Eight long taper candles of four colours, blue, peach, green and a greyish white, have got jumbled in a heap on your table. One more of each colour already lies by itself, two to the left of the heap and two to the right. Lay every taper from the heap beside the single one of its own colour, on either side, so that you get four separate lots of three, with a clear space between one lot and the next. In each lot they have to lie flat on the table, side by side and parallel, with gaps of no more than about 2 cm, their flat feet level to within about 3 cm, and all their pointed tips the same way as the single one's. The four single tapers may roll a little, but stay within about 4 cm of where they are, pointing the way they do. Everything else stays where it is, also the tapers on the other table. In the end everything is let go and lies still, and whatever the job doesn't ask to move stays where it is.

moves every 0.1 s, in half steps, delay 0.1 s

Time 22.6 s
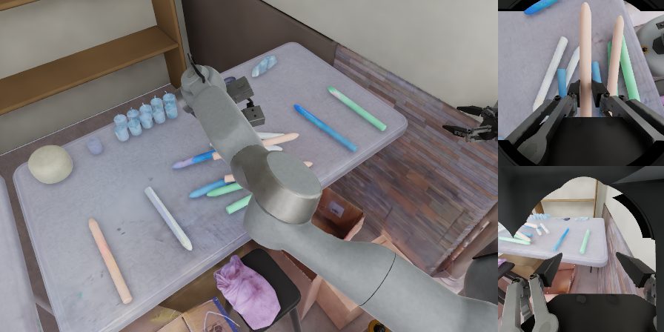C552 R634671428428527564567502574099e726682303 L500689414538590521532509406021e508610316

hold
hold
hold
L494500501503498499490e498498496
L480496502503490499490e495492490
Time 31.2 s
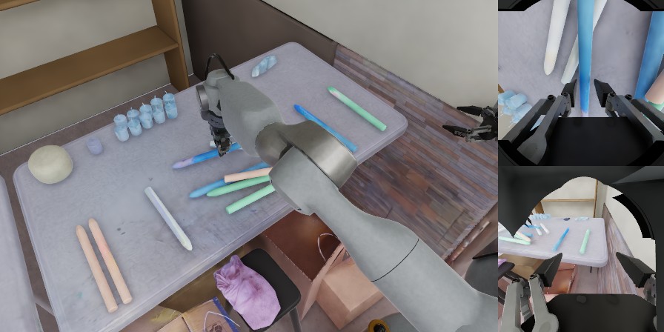C552 R634671428428527564567502574099e726682303 L473702421490597523534525409035e519602326

L500508507
L500504504
L500502504503502499465
L502500504503502499465
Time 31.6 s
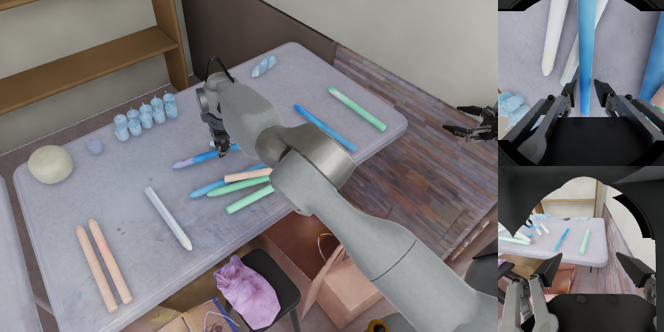C552 R634671428428527564567502574099e726682303 L473704422490597523535525410035e519604326

L500500500500500500476
L503500499500500500482
L502500501500500500482
L502500501500500500482
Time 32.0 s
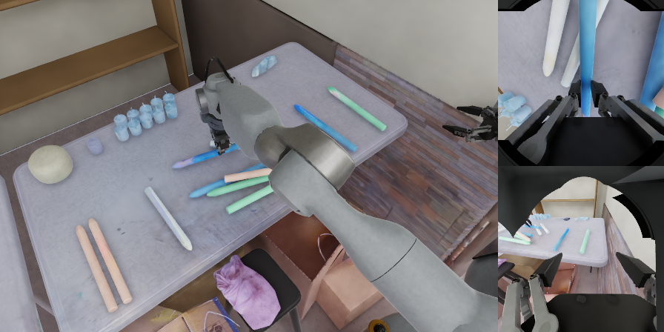C552 R634671428428527564567502574099e726682303 L473704422490597524534526410019e519604326

L501490498
L501480498
L499458494e489482484
L498444492e488474478
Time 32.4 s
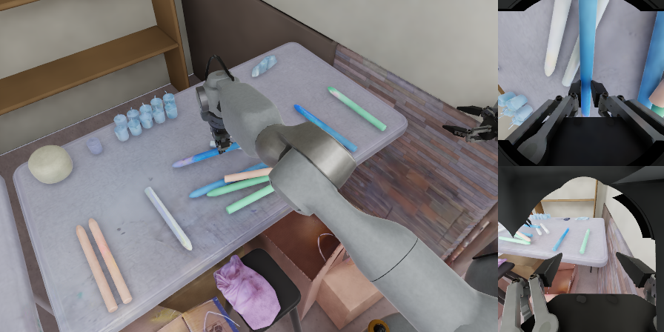C552 R634671428428527564567502574099e726682303 L473701421490597524534526409019e518602325

L503428495
L504422493
L500452496
L500484500
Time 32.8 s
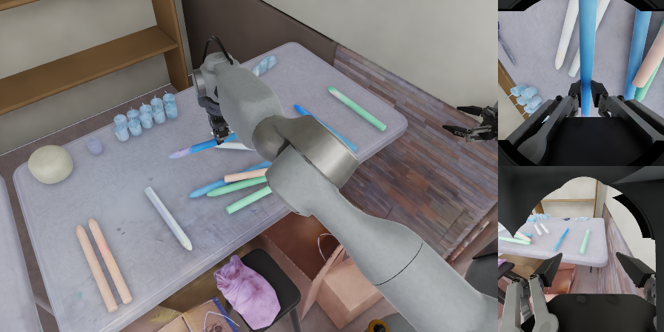C552 R634671428428527564567502574099e726682303 L473688420490597524534526410019e517596321

L503504499
L503500499
hold
hold
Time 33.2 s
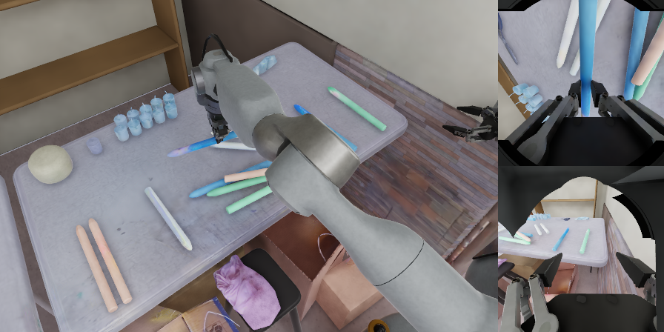C552 R634671428428527564567502574099e726682303 L473688420490597524534526410019e517595321

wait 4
L508502502499504502490e501502503
L530510512498514503490e504500505
L565518524496528507490e507498507
L600522536495544511490e513496510
L634522545496556514490e514494511
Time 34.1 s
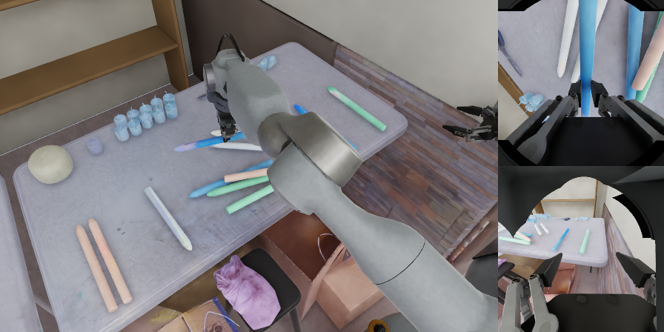C552 R634671428428527564567502574099e726682303 L481689423489596524520526405019e518595322

L657518550498566515490e514494511
L679510552502572515490e516494512
L687498547505574515490e516492512
L691488540507574516490e516492512
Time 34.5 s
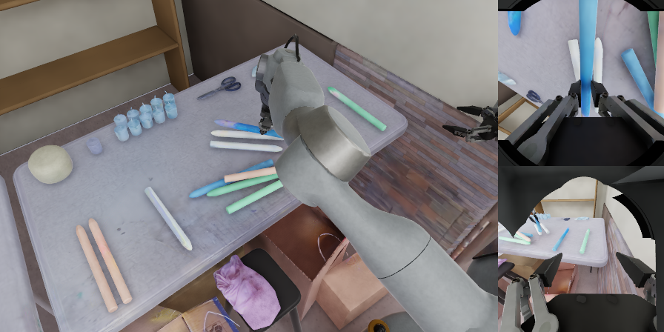C552 R634671428428527564567502574099e726682303 L506692432488595528479525406019e521594324

L682482532509568515490e514494511
L662480520510558511490e511496509
L626482509506544509490e509496505
L578488503504528505490e507498504
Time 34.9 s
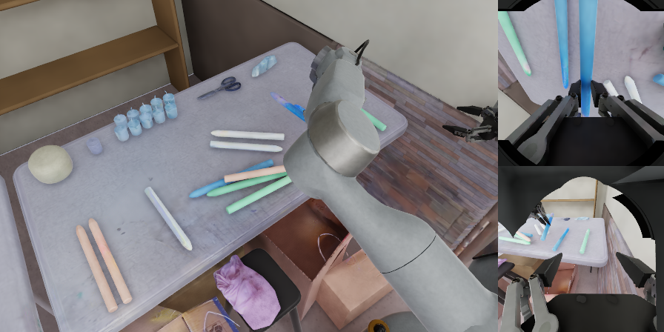C552 R634671428428527564567502574099e726682303 L541688439494592539435526428019e524592326

L535496500502512501490e502498501
hold
hold
hold
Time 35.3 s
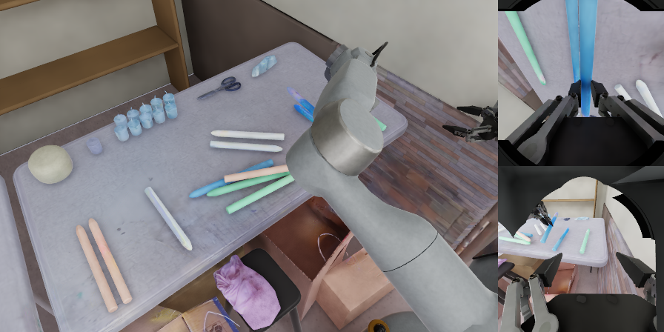C552 R634671428428527564567502574099e726682303 L551686440497591541427526437019e524593327

hold
L501520503
L502540504
L505558503
L502558504e490552513
L502548508e488554512
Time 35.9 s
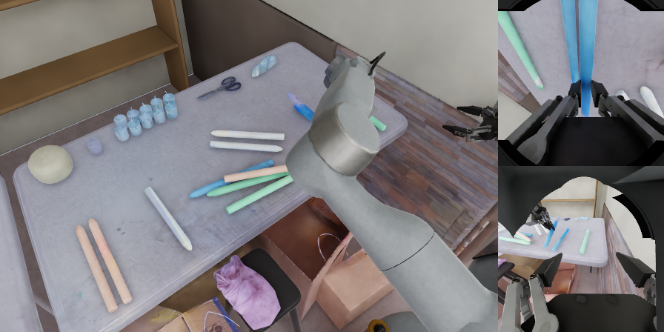C552 R634671428428527564567502574099e726682303 L552694440496591541426525437019e525596329

L503540511
L501534514
L501536514
L499534509e498542508
